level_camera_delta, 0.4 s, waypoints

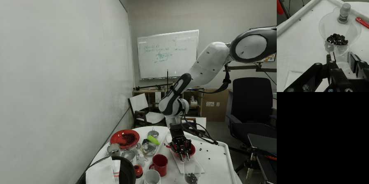R 215 508 493, 10 72 -68, -99 -1 -16, 25. Camera 647, -2 24 97, 100 7 0

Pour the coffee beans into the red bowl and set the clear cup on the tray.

R501495501499500498475
